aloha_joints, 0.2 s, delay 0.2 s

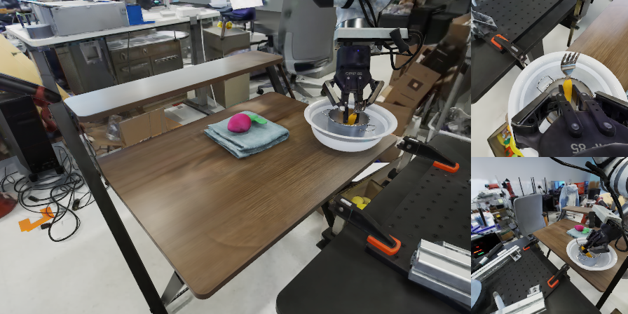R joints 1 47 -26 -98 34 102 6, 486 -115 75, -42 45 -79, 74 68 0, 19. Camera 207 465 381, 64 -51 -58, -64 -77 -2
[0.025, 0.818, -0.448, -1.712, 0.591, 1.775, 0.097, 0.22]

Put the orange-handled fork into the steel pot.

[0.025, 0.818, -0.446, -1.709, 0.592, 1.775, 0.097, 0.05]
